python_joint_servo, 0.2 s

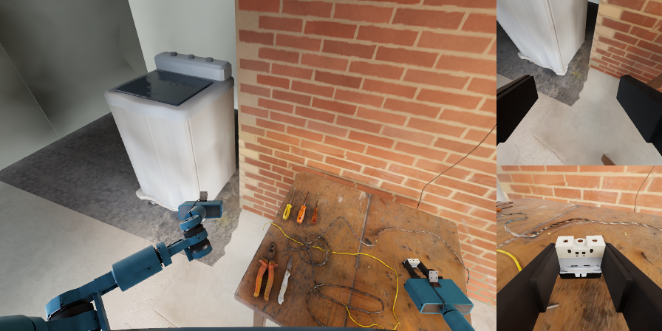R joints 140 -37 -54 78 -57 -79 -11, 449 -580 47, 96 -3 -27, -3 -100 0, 36. L joints -111 -97 147 -70 31 63 -69, 668 157 122, 77 2 -64, 3 -100 0, 72. Torso joints 317. Base. Camera 60 -2 847, 76 0 -65, -1 -100 0
right.servo_j([2.444, -0.638, -0.949, 1.368, -0.990, -1.372, -0.185])
right.gripper.move(0.036)
left.servo_j([-1.941, -1.686, 2.562, -1.227, 0.550, 1.106, -1.208])
left.gripper.move(0.072)
torso.move(0.317)
base.move(0.000, 0.000, 0.000)

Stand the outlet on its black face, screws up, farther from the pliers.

right.servo_j([2.431, -0.657, -0.951, 1.330, -0.980, -1.372, -0.162])
right.gripper.move(0.000)
left.gripper.move(0.071)
